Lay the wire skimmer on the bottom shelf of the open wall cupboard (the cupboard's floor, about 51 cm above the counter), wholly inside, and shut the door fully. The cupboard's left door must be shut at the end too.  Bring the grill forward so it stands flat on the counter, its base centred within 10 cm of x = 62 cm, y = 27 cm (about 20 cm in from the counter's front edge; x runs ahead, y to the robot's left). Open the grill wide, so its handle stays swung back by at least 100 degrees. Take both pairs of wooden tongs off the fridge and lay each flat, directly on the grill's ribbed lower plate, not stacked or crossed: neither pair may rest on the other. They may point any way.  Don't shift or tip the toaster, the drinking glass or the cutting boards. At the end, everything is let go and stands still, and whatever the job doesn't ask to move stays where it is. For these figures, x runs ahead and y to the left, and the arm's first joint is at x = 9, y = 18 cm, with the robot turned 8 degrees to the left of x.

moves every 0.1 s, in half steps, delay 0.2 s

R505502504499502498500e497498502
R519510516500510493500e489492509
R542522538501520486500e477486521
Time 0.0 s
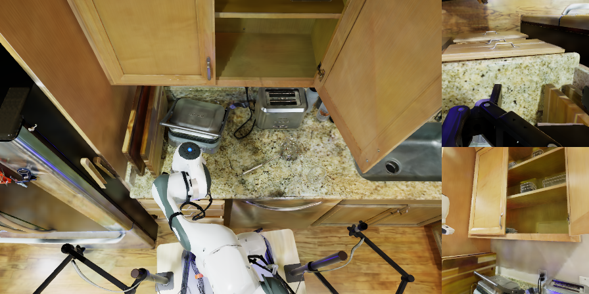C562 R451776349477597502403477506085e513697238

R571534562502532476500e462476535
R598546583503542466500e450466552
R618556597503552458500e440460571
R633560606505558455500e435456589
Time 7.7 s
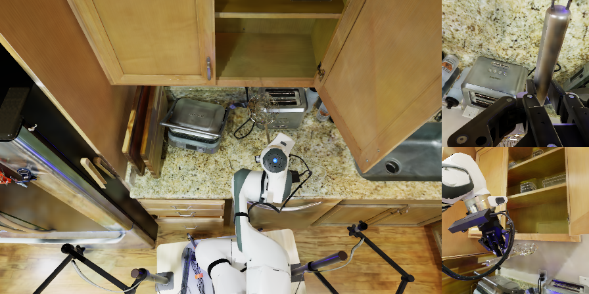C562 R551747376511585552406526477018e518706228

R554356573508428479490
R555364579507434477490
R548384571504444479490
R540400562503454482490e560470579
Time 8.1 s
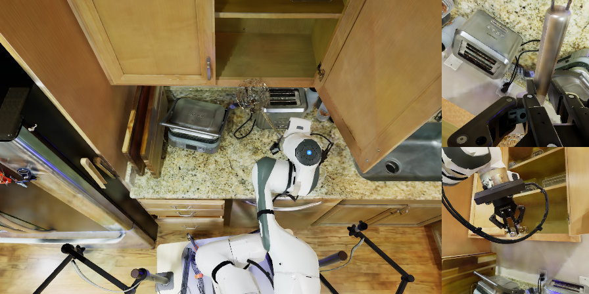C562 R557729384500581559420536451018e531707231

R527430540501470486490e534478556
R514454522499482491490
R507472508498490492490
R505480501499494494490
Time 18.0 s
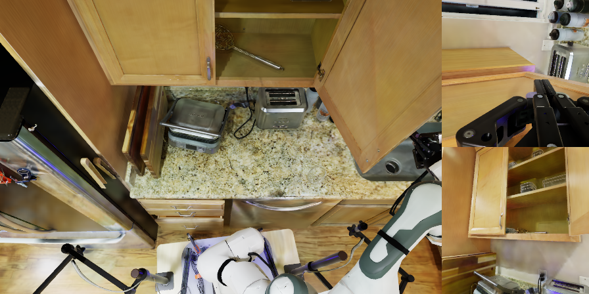C562 R637678354496541591504591459000e548708242

R503524528
R502514515
R502504503
R500498496
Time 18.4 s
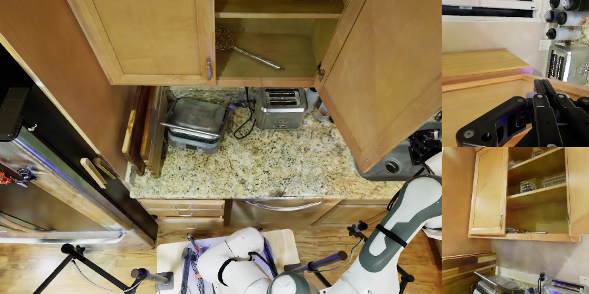C562 R638682359496543590502590457000e549709243

R500498493
R499498494
R498498497
R496498498
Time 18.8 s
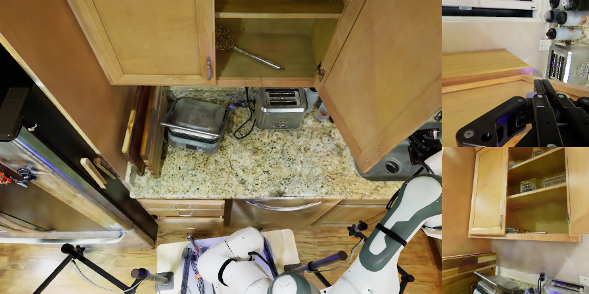C562 R638682359496542591501591458000e549709243

R497498499
R497498499
R497498499
R497498499
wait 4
R484500493
R468500489
R454502486
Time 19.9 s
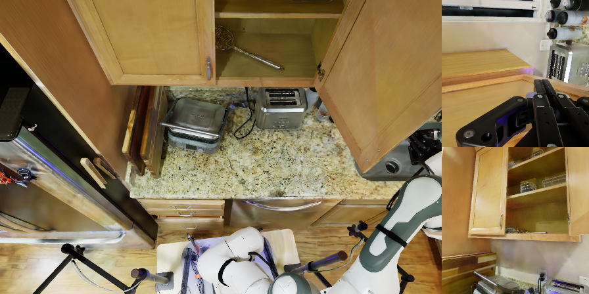C562 R638681358496542591502591458000e549709242

R448504485
R434506484
R420506483
R388506482500500504500
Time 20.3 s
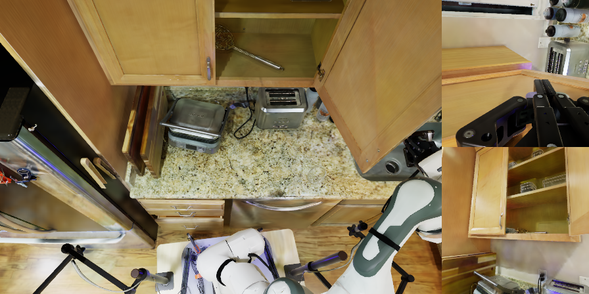C562 R631680356497543590503590457000e544709238

R361506479499500503500e423526420
R340508483e417534417
R329510485498500504500
R327514493
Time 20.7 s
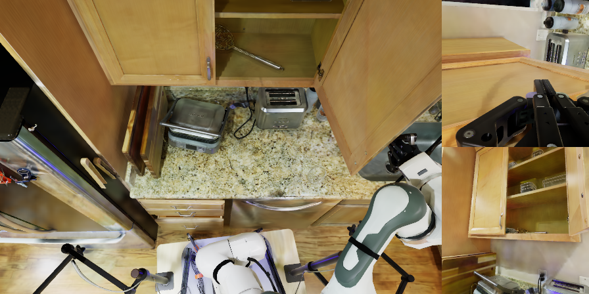C562 R612679353497545589503589455000e532710228

R328516499498502504500
R333516510
R335516521499502503500e445544452
R338516531500502504500e457540460
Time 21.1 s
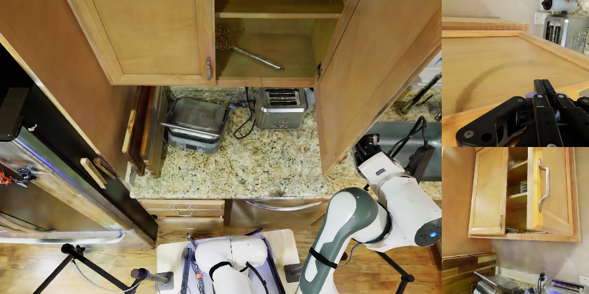C562 R589679352498547588503588453000e521713221

R341516538499502505500
R347516549
R352516557498502504500
R361514568498504504500
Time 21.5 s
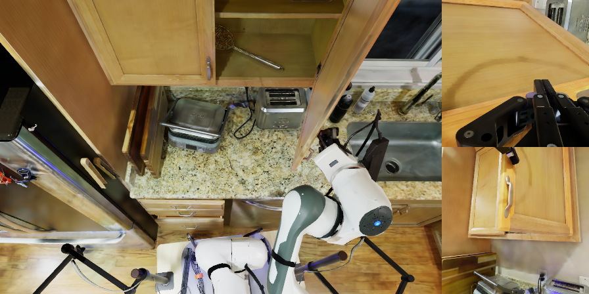C562 R561680359498549587503587451000e513716217

R366512577497504507500e485480514
R374510589497504507500e493466527
R381506601497504507500
R388502615497502507500
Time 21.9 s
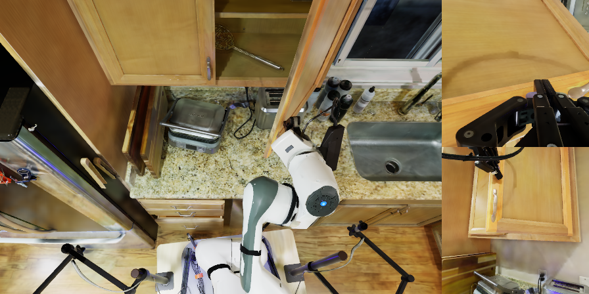C562 R541681368500550587503586450000e510714218

R391500625495500508500
R398498637495500508500
R403494644495500508500
R410488653495500508500
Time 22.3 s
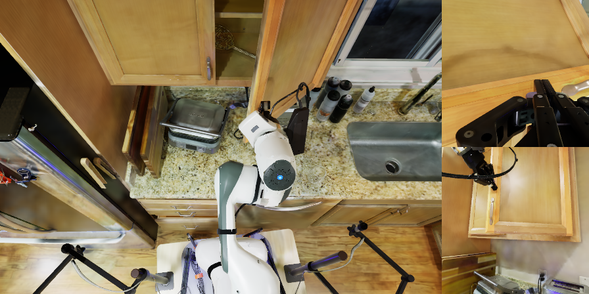C562 R524683384502552586503586448000e507707225

R417486660494500509500e505408635
R429484668494500509500e507412650
R437482674495502508500
R450482671495502508500
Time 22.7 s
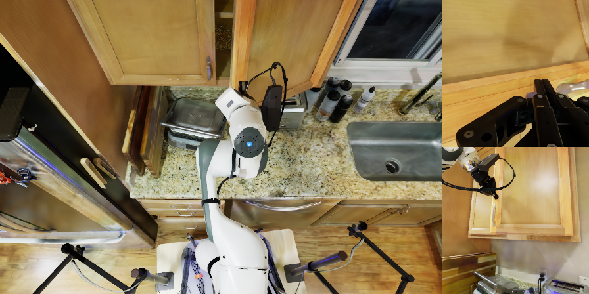C562 R509684406502554584502584446000e506695242

R459482668496502505500
R470482654496502505500
R478480645
R485480626
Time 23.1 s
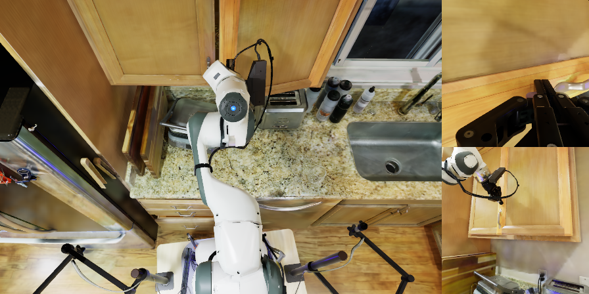C562 R503684425501556583501583444000e505687259

R490480611498504504500
R497480579
R501482551
R498496504505506504540
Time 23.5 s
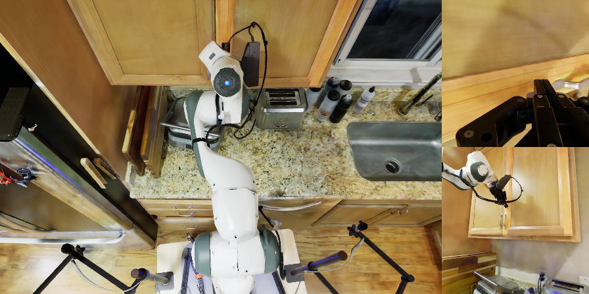C562 R500683440501557582501582443000e505684273

R494510464511508507540
R482534432513506511540
R475560405513504513540
R465586400503496517531
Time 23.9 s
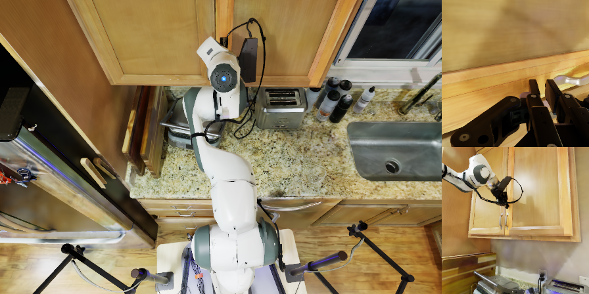C562 R498684441501554584498584446020e504684273

R456600405495490519522
R438618421482482525514
R425630438475474529505e568512466
R418638454471470529500e574506495
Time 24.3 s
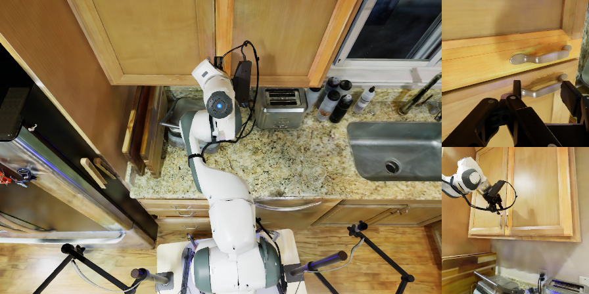C562 R489699427493556583494582444051e507686262

R414646463468468529500
R412648474466472525500
R410648482467474523500
R409646497469480519500
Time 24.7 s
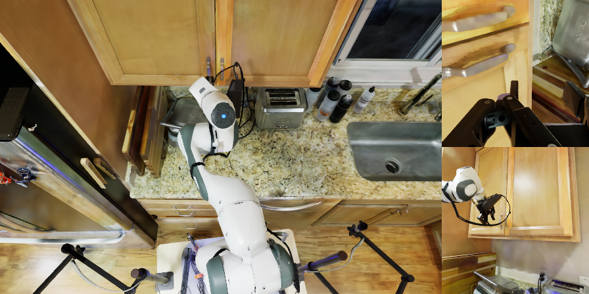C562 R477719423476564573492573432051e513687262

R411646507470484516500
R414646520475492513500
R415644533478498511500
R418646545482504504500
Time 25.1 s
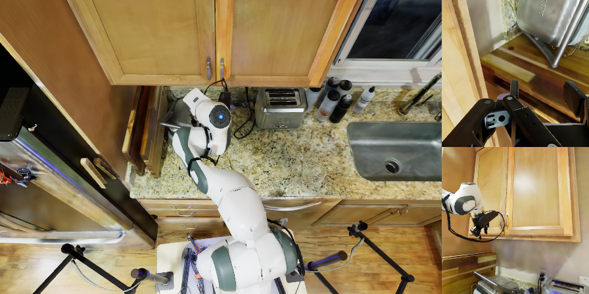C562 R463741421466573559492560421051e514685271

R421646555482508501500
R422644564484514500500
R417640572484518500500
R414638578485522498500
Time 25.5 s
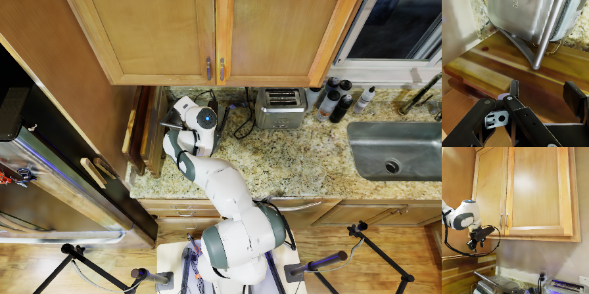C562 R452765425467579552491552415051e507684285

R413638581486522497500
R419634582486522497500
R422630580488520496500
R435606575491518496500
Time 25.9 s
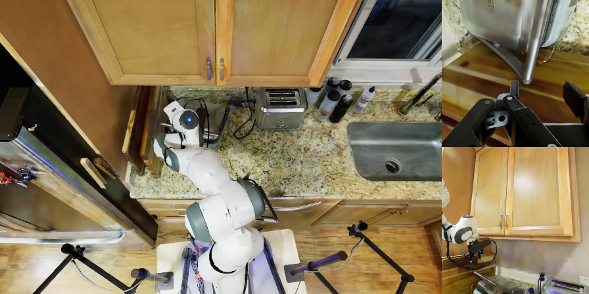C562 R439789432474584547483544412051e494688304

R446584566493514497500
R467548553496510498500
R486520542499508498500
R496500533502506499500
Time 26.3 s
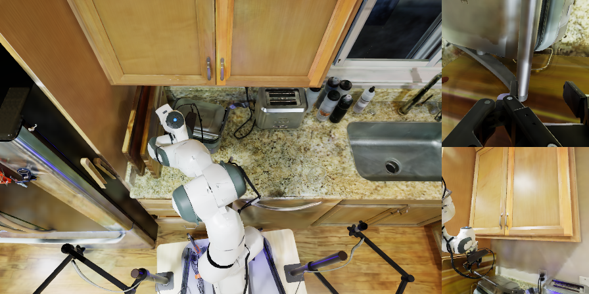C562 R431802438478587544479540411051e487693316

R503492524
R503492517
R502494515
R500498512
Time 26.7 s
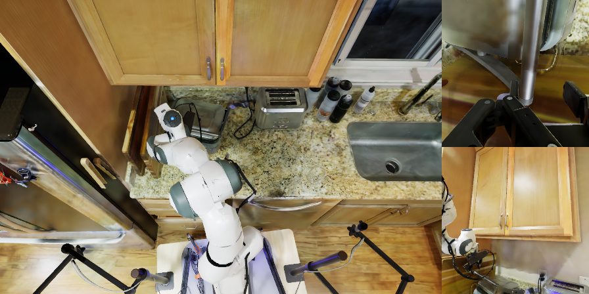C562 R431802440479587545478541411051e485695318

R500502507
R499504503
R500504500
hold
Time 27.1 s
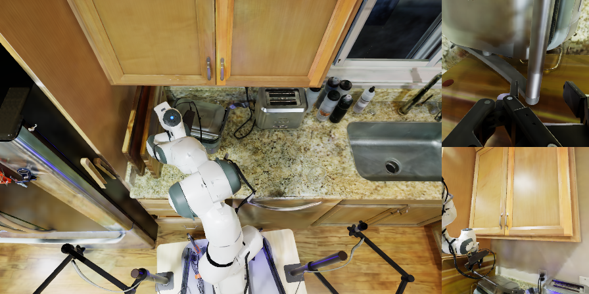C562 R431802441479586546477542412051e484695318

hold
hold
hold
hold
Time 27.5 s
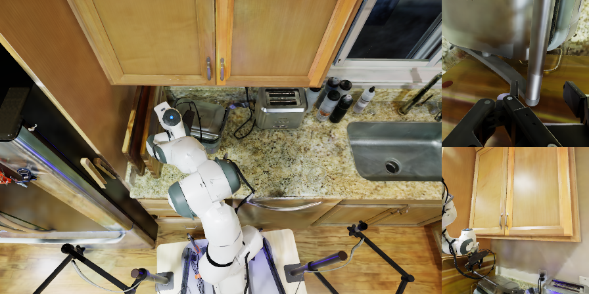C562 R431802442479587546477541412051e484696319

R496520509499498503500
R491540520501496506500
R485562533502496511500
R480576547505494511500
R480578552507494512500
R480574552507494512500
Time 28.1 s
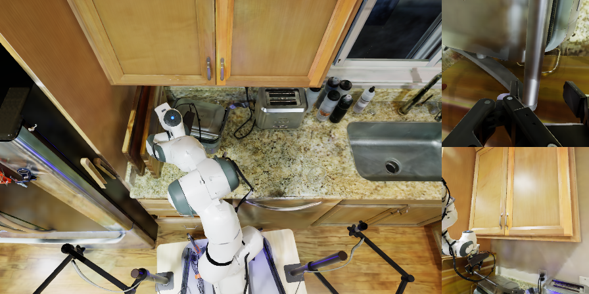C562 R429810444476587544477539411051e483700324

R486548542506494510500
R490522530507496508500
R495502522506496506500
R494492513505498504500
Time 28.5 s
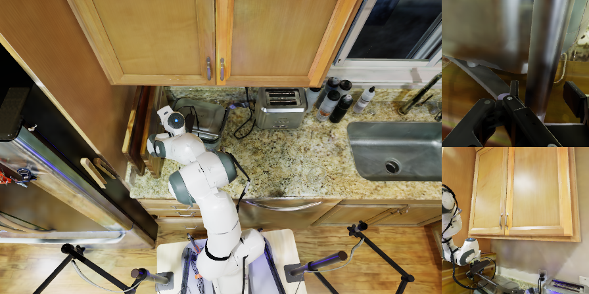C562 R427819448473586544477539411051e482705331

R496492509505498504500
R499494505505498504500
R500498504504498502460
R502502503503498501460
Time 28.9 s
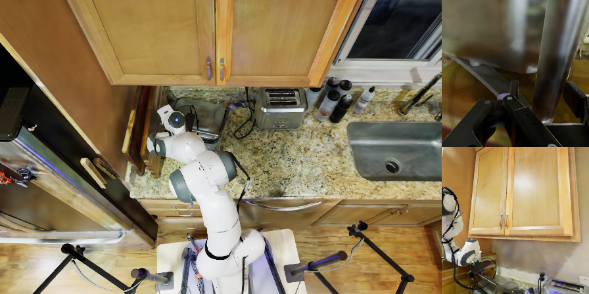C562 R427818449472585545476540411051e482705332

R503504501502498499460
R500502500502498499461
R499502498500500500470
R501500497500500500479
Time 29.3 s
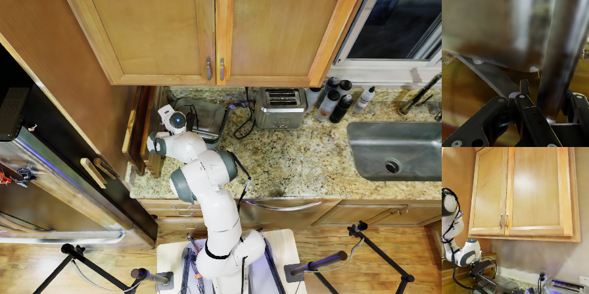C562 R427818450471584546477541412021e483706333

R500502496498500501481
R500502496498500501481
R500502496498500501481
R500502496
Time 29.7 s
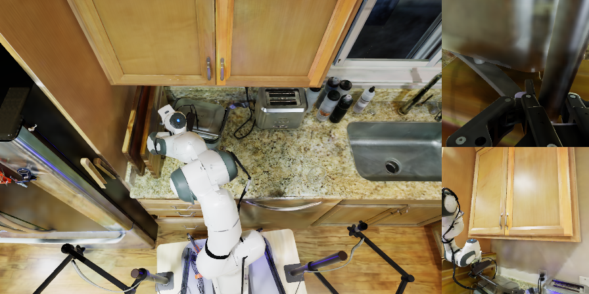C562 R427818450471584546478541412020e483706333

R500502496
R500502496
R500502496
R500502496
R500502496
R503484498501496497490
R509466499501492495490
R514448503504486491490
R518428506504482488490
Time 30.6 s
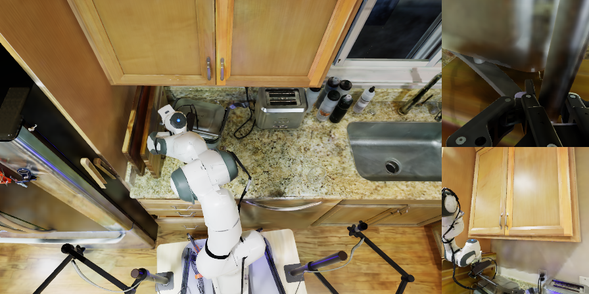C562 R427818450471584546478541411020e483706333

R522408510505476485490
R527390514507472481490
R531376516510470482490
R535370519513470483490
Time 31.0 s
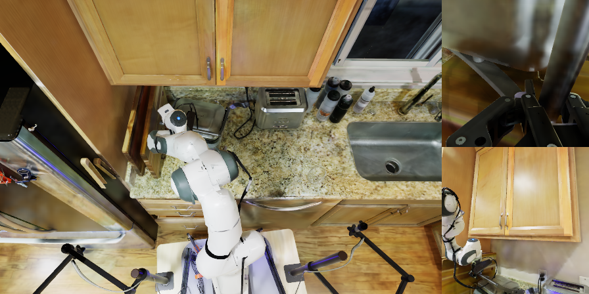C562 R428815450471586543485540410021e484704332

R535374519513472483490
R533378520513474483490
R531394512514478484490
R528408504512480486490
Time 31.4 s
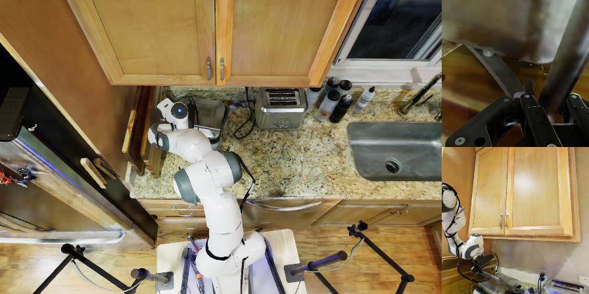C562 R430807452471586541495541409022e486702330

R527418495511480487490
R527424491511482487490
R528426485511482487490
R530428480508480486490
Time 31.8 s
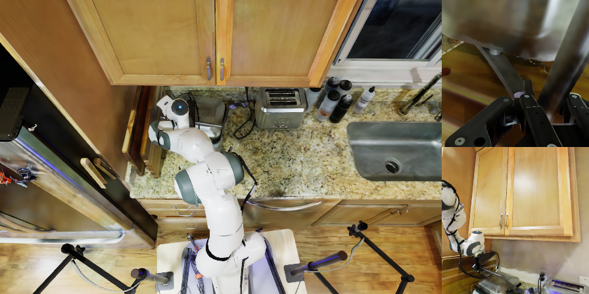C562 R430805452471587541498542409023e487701329

R532428476508480486490
R534428472507480484490
R535430469504482484490
R536430466504482484490
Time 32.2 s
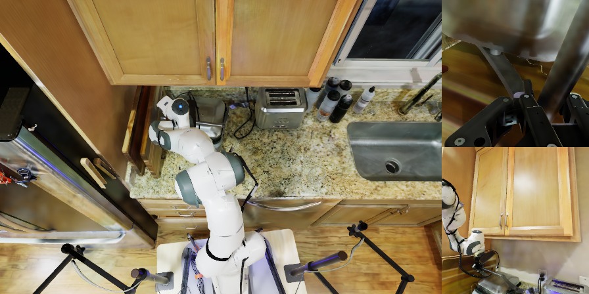C562 R431805450471587540502542409023e488700328

R538432465504482484490
R538434463504482484490
R539434460504484484490
R539434460501484483490
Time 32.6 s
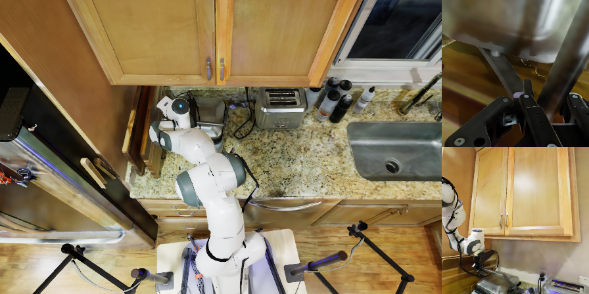C562 R432804448473588538507541409024e489699326

R541436459501484483490
R541436456501484483490
R541436456501484483490
R544436457501484483490
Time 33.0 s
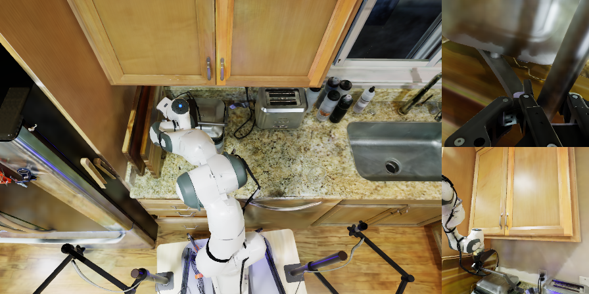C562 R434804445474590536512540409024e489698325

R546436456501484483490
R546438456501484483490
R548438456501484483490
R548438456501484483490
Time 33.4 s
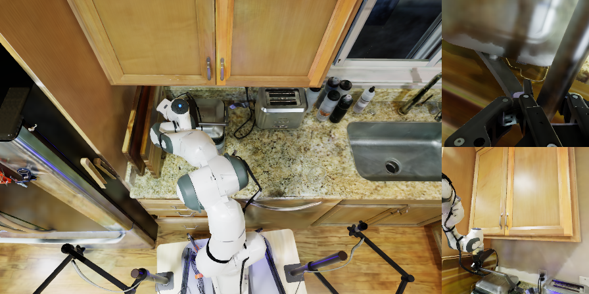C562 R436803442476591533517538409024e490696322

R550438455501484483490
R551438457501484483490
R553438456501484483490
R553438456503484482490
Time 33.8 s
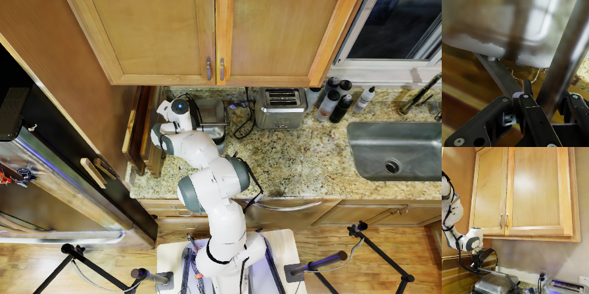C562 R437803439477592531522536409024e491695321

R554438458503484482490
R556438457503484482490
R556438457501484483490
R558438457501484483490
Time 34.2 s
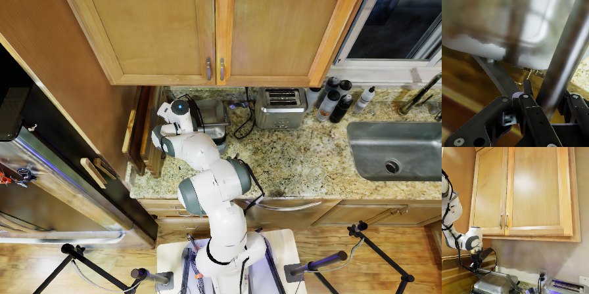C562 R439803436480593530527535410025e492694318

R558438457501484483490
R559438459503484482490
R559438459503484482490
R560438461504482484490
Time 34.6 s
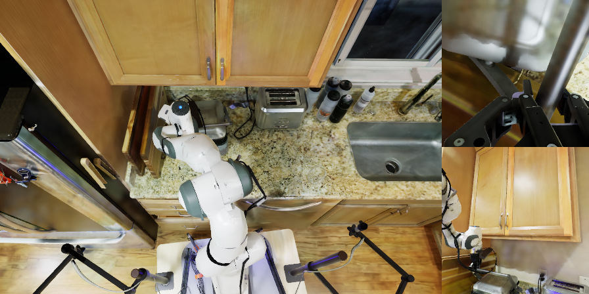C562 R442803432482594528533532411025e493692316

R562438460504482484490
R563438462504482484490
R564438463504484484490
R564436463504484484490
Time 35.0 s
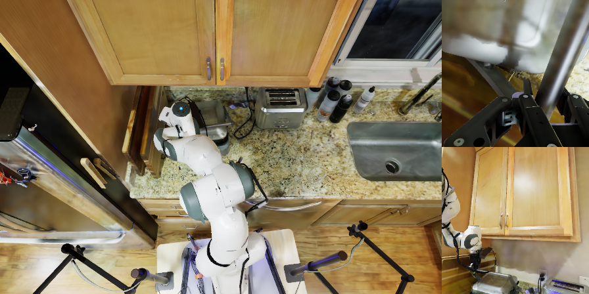C562 R444802430483595527538531413025e493691314

R565436465504484484490
R565436465504484484490
R566436467506482482490
R566436467506482482490
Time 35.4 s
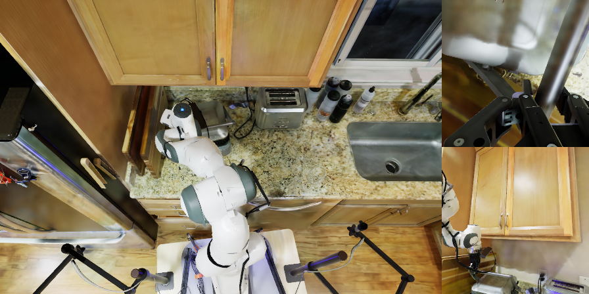C562 R447802426485596525543529415025e495690311

R567436468504482484490
R569436467505482485490
R570436469505482485490
R570438469505482485490
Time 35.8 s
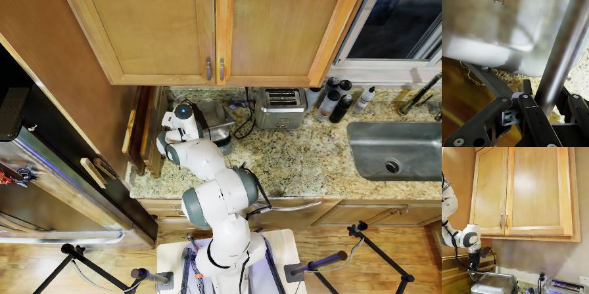C562 R450802424486596524548528417025e495689309

R569436472505484485490
R569436472505484485490
R570436473506484487490
R570436473506482487490
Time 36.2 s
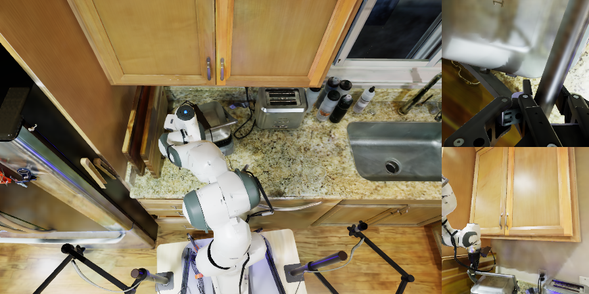C562 R453802421488597523553526420025e496688306

R572436475506482487490
R572436475506482487490
R570436476506484487490
R571436478506484487490
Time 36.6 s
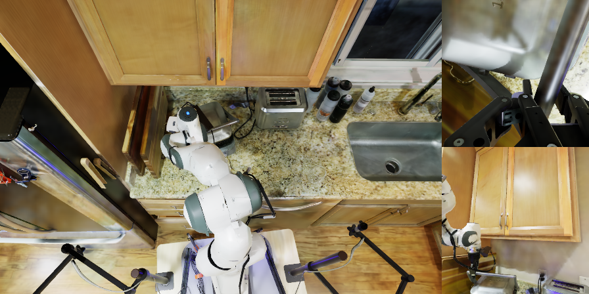C562 R457801418489597522559524423025e498687303

R571436478507484489490
R572436480507482489490
R573436481507482489490
R573434481507482489490
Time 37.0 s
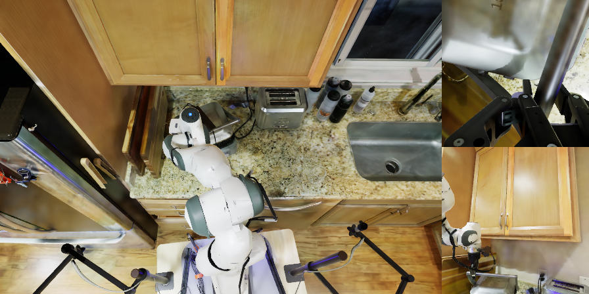C562 R460801416490597521563523426025e498686301

R565454479506492491490
R556472477506502494490
R549486477507510496490
R545496477505514497490
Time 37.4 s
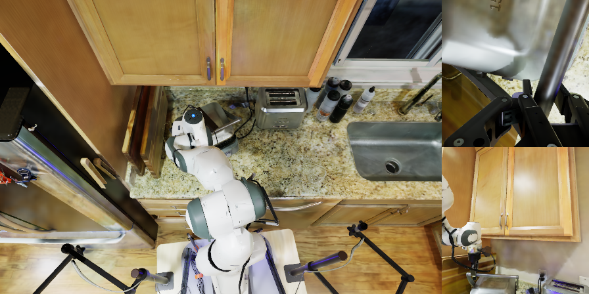C562 R463802414490597521566522428025e499686300

R539494483508514498490
R533490489508512498490
R529488494508512498490
R526488496508512498490
